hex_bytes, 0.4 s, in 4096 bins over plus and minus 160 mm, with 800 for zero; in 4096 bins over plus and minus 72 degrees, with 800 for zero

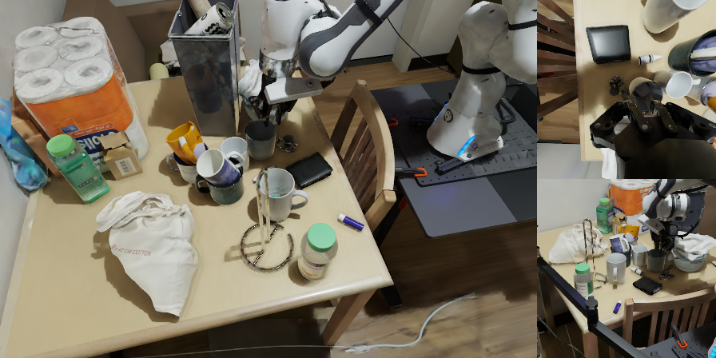R 3 677 696, -7 100 -4, -93 -8 -36, 32. Camera 802, -1 81 59, 100 1 0

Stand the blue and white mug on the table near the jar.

AC2BF56068647D3573A2A
